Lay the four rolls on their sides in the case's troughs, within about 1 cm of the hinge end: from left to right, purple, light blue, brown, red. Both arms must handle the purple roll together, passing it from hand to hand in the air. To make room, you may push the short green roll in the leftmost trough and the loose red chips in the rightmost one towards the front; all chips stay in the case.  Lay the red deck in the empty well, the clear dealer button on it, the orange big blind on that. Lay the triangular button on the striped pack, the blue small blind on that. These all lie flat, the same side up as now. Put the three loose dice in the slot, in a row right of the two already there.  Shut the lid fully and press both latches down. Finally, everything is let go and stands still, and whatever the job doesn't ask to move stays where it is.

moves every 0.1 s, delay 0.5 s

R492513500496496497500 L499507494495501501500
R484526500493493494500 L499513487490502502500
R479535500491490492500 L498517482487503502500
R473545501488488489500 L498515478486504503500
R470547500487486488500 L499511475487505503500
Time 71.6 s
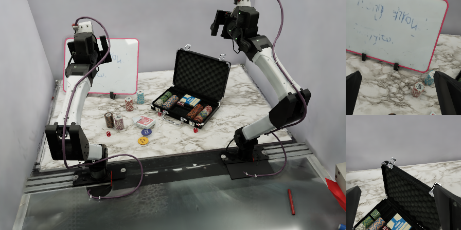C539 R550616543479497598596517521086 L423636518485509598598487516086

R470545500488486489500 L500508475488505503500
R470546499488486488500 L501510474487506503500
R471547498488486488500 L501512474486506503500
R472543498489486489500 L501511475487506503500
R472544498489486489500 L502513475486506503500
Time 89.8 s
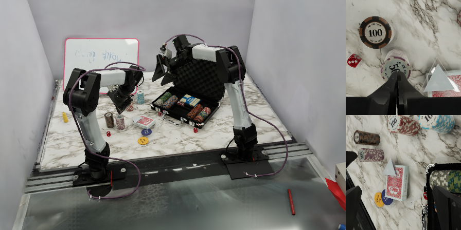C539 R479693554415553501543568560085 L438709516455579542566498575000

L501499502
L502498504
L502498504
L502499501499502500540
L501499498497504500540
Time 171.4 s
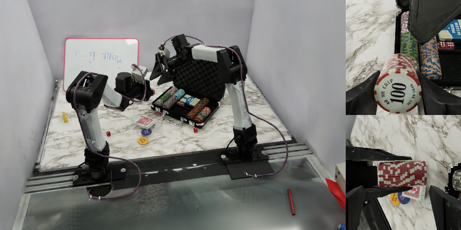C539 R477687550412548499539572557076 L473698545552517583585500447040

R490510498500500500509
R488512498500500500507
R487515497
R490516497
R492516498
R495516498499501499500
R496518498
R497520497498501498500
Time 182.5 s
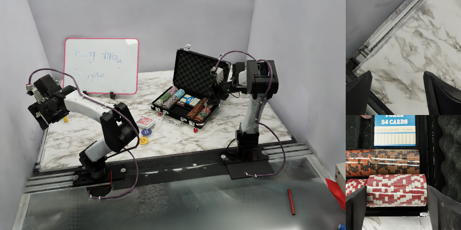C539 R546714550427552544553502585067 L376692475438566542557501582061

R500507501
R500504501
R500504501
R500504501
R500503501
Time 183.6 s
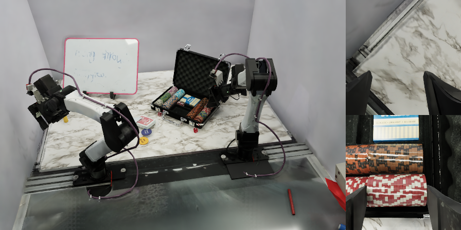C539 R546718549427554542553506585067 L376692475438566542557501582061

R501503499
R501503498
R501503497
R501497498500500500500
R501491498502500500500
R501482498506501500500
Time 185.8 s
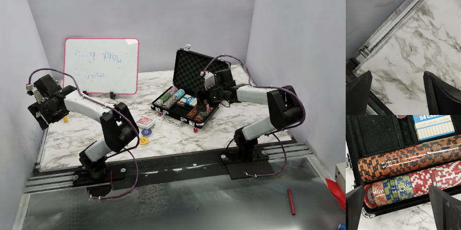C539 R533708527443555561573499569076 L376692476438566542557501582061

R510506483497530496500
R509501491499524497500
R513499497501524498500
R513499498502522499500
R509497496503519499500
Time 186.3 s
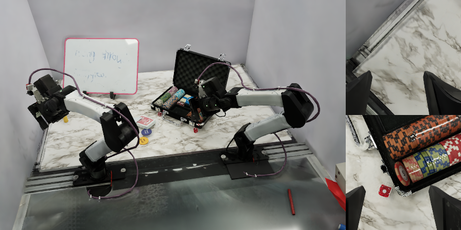C539 R530712514458563565585502553076 L376692476438566542557501582061

R507497497503517499500
R509496499504516499500
R510496500504515498500
R510495500505514499500
R509495501505513498500
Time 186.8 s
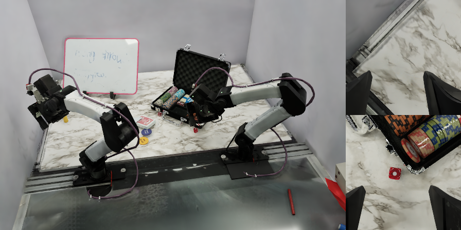C539 R529715507472570566593501538076 L376692476438566542557501582061

R510496503505512498500
R510495505506510498500
R511494508507508498500
R510494508507507498500
R510493509507506498500
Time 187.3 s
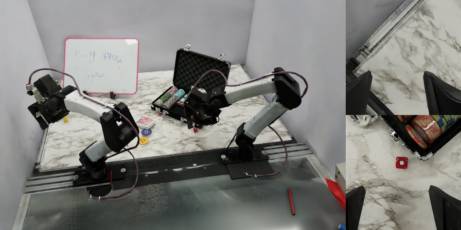C539 R528716503479572566596501529076 L376692476438566542557501582061

R509493509507505498500
R508494509507504498500
R506495507506503499500
R504496505504502499500
R503497503
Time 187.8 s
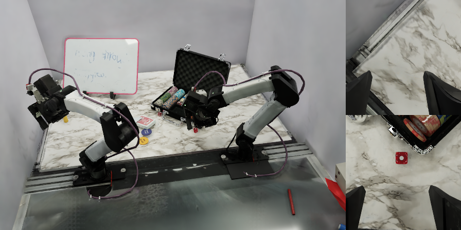C539 R528716502483572567597501524076 L376692476438566542557501582061

R502498502
hold
hold
hold
hold
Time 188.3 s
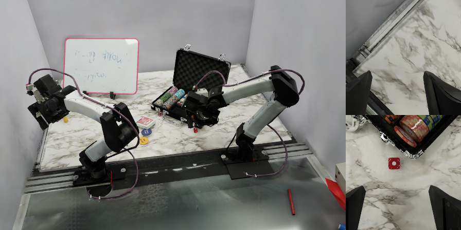C539 R530715504487569571598498520076 L376692476438566542557501582061

hold
R500501500500500500460
R499501500500500500460
R499501499500500500463
R500501500500500500489
R500501500500500500493
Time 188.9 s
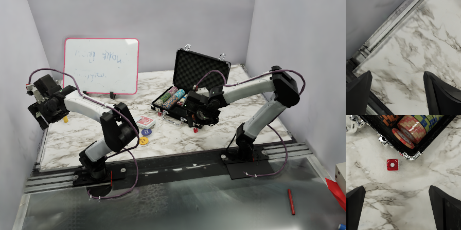C539 R530714504487568572598498520076 L376692476438566542557501582061

hold
hold
hold
hold
hold
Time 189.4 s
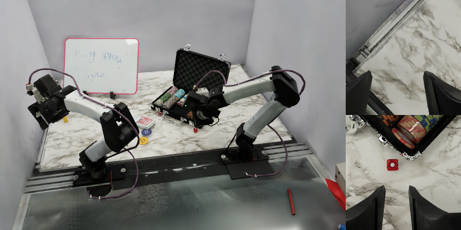C539 R530714504487568572598498520027 L376692476438566542557501582061

R495507508
R491513515
R490513514
R491518512
R492519506498497501500
R494520504498498501500
R496521501497498501500
R496518499497497501500
R497517498497497501500
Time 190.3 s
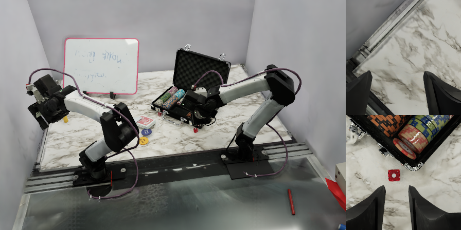C539 R529716508489567573598497518027 L376692476438566542557501582061

R498516498497498501500
R499517497498498501500
R500517497497498500500
R500516497497498500500
R500512497497498500500
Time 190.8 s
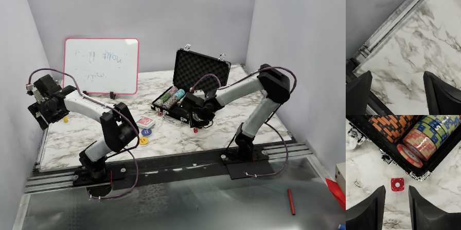C539 R527721510489567573598497518027 L376692476438566542557501582061

R500510497498498501500
R501509496497498500500
R501508496497498500500
R501507496497498500500
R501507496497498500500
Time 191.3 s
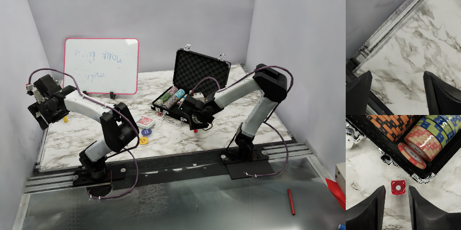C539 R527725510488567573598497518027 L376692476438566542557501582061

R502507496498498499500
R501505498
R500502499
hold
hold
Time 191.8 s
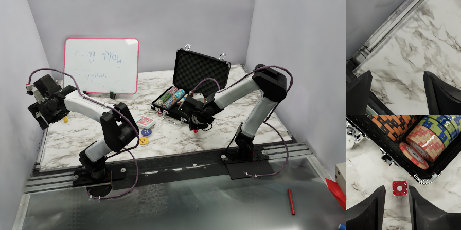C539 R527726510488567573598498518027 L376692476438566542557501582061

hold
hold
R501500500500501500494
R501500500500501500494
R501500500500501500488
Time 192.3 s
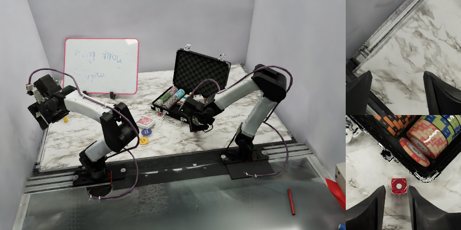C539 R527727509487568572598498520027 L376692476438566542557501582061

R501500500500501500488
R501500500500500500489
R501500500500500500490
R501500500500500500494
R500500500500501500494
R500500500500500500494
R500500500500500500504
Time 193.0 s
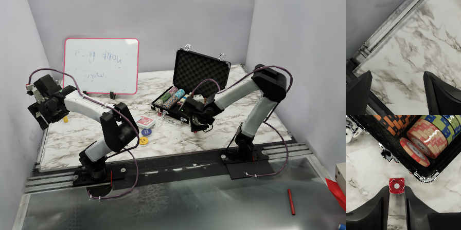C539 R527727509487568572598498520017 L376692476438566542557501582061

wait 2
R500494500500500502500
R500489500501500503500
R498481500501498502500
R497474499500496501500
R490469501499490499500
R482463504499484498500
R472462508499478498500
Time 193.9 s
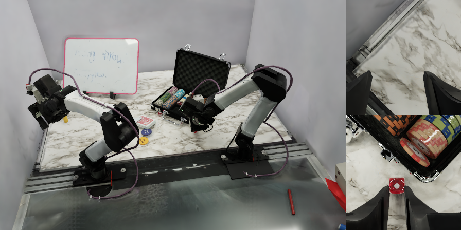C539 R527727509487568572598498520017 L376692476438566542557501582061

R467463509500473498500
R466468516500470498500
R467472523500468499500
R473479534501469500500
R477484540502469502500
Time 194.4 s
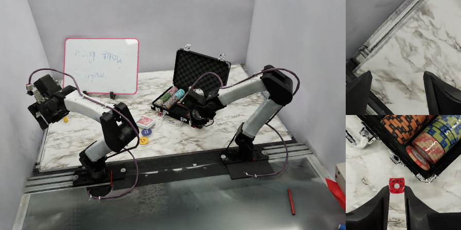C539 R524718510481568571596500526017 L376692476438566542557501582061

R478486536503472504500
R479486538503473505500
R479485540504474506500
R481485546505474507500
R483485538506479507500
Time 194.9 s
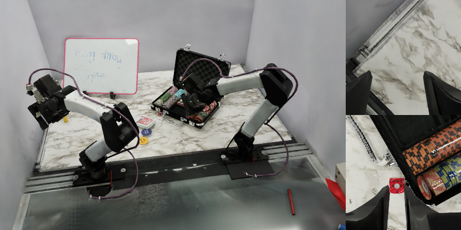C539 R519712519467572561587497550017 L376692476438566542557501582061

R483486537506478508500
R482486537507478508500
R483487540507479508500
R485486534507483507500
R484487526507484507500
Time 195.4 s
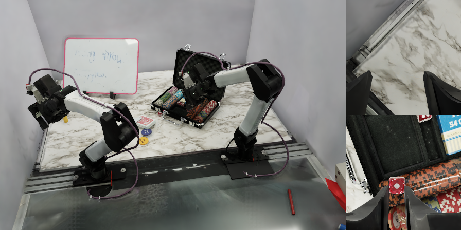C539 R520714534457575550575499566017 L376692476438566542557501582061

R483488522507486507500
R484490522507487507500
R486491522506489506500
R487491518506491506500
R485490515507492506500
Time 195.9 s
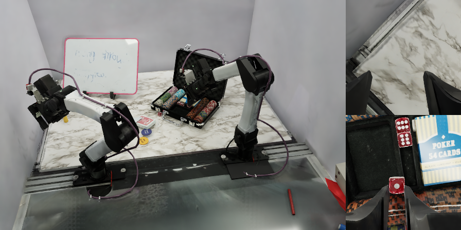C539 R520717545449575542564501577017 L376692476438566542557501582061

R485491511507493506500
R486492511506494506500
R487495509506495506500
R488496507505495505500
R490494506505495505500
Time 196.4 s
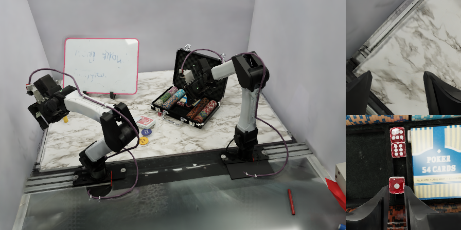C539 R520720549445575537558502582017 L376692476438566542557501582061

R490494504504495505500
R491495503503495505500
R491495502503496504500
R492495502502496504500
R493496502502496503500
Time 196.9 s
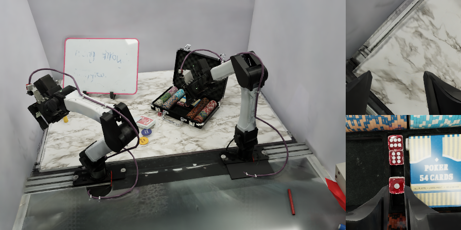C539 R518720551443573538556501583017 L376692476438566542557501582061

R495497501502497503500
R497498501
R498498501
hold
hold
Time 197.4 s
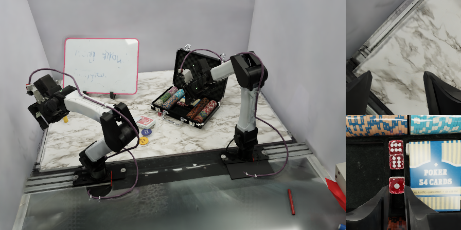C539 R517720552441571539555500584017 L376692476438566542557501582061

hold
hold
R502499502
R503498503
R503498503
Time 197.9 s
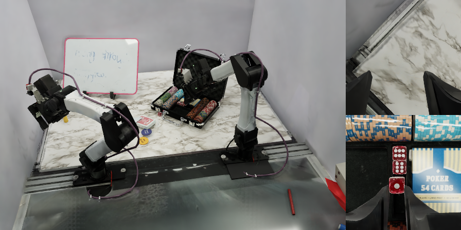C539 R516719552438569538553501585017 L376692476438566542557501582061

R501498502
hold
hold
hold
hold
R499498500
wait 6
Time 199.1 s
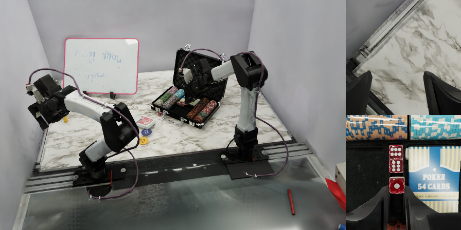C539 R517719553438569539553500585017 L376692476438566542557501582061

hold
hold
hold
R500500499
hold
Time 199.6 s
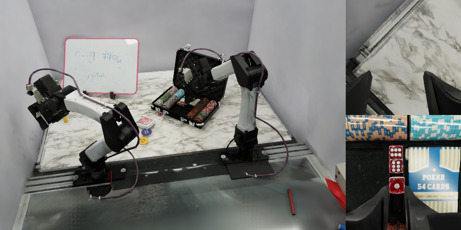C539 R516719553438569538553500585017 L376692476438566542557501582061

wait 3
R500503499499501499500
R500506498
R501509498498501499500
R502512498497501498500
R500512499497501498500
R499510500497501498500
R497506502498500499500
R494503504
R494502504
R496502503
R498501501
R500500500
hold
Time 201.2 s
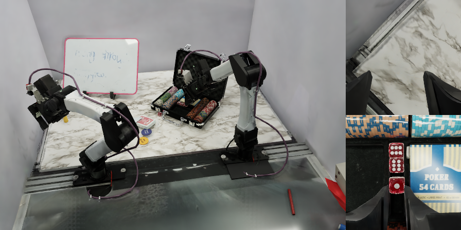C539 R516722553439571536553502585017 L376692476438566542557501582061

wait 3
R500501500501501499515
R500501500501501499515
R500501500501501499512
hold
hold
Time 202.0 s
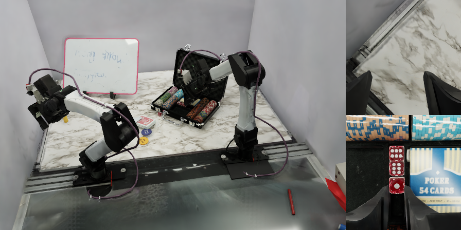C539 R516722553439571536553503585017 L376692476438566542557501582061

hold
hold
hold
R500493500502500502500
R500487501503500502500
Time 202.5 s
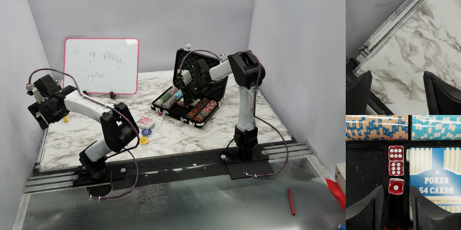C539 R516722553440571536553502585031 L376692476438566542557501582061

R498479500505502503500
R496471501507504504500
R492471498507509504500
R489474496505513504500
R485484494503520503500
